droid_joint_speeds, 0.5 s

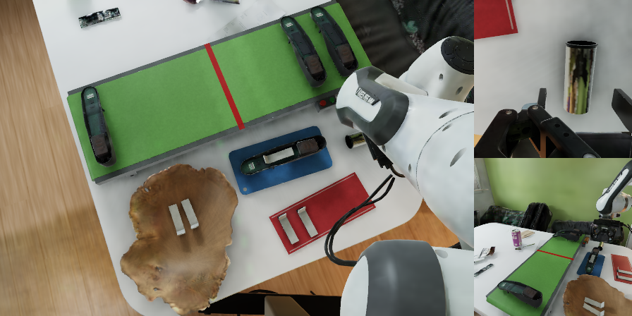R joints 2 33 -15 -116 17 147 44, 575 -140 52, -2 0 -100, 94 35 -2, 71. Camera 298 178 854, 24 0 -97, 5 -100 1

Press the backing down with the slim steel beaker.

[-0.02, 0.10, 0.03, 0.02, 0.06, 0.10, -0.04, 0.28]
